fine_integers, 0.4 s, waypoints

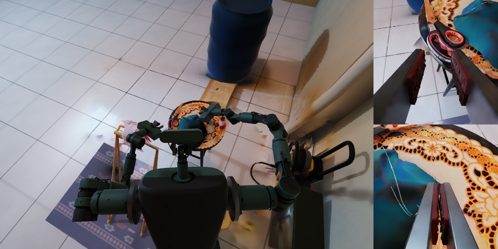R 640 -122 67, 46 53 -72, 76 -65 0, 1. L 526 163 103, 61 -50 -61, -63 -78 0, 21. Camera -110 -21 1241, 49 0 -87, -3 -100 -2
63983,-12194,6667,-24088,-11087,-9827,90,52583,16332,10317,24374,-8617,11908,2086

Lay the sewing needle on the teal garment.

57245,-9622,6725,-25495,-8949,-10414,0,52552,16319,10296,24379,-8637,11902,2037
